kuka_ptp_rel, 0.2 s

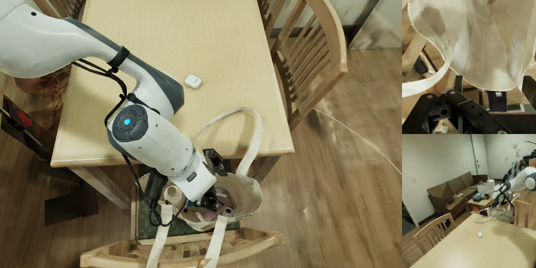R joints -42 80 4 -55 17 164 -31, 668 -546 83, 46 -22 -86, 43 91 0, 75. Camera 560 -702 740, 13 44 -89, 96 -27 1

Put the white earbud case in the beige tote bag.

PTP_REL {A1 2.91, A2 -5.65, A3 -2.54, A4 -7.06, A5 0.20, A6 -0.34, A7 4.63}
GRIP(74.5)
